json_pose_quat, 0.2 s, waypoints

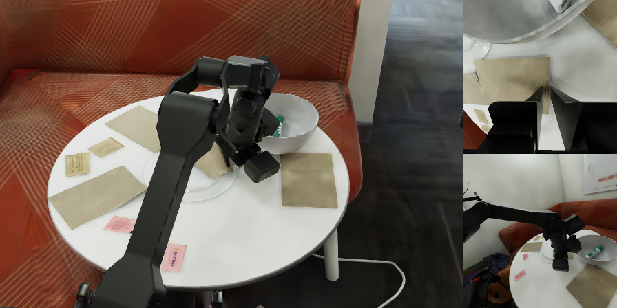R 506 -106 23, 19 18 -97, -72 -65 -26, 10. Camera -437 -162 790, 79 5 -62, 6 -100 0
{"arm": {"position": [0.506, -0.106, 0.023], "rotation": [0.121, -0.907, 0.401, -0.050], "gripper": 0.010}}

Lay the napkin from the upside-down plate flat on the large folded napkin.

{"arm": {"position": [0.507, -0.105, 0.022], "rotation": [0.120, -0.906, 0.403, -0.050], "gripper": 0.000}}
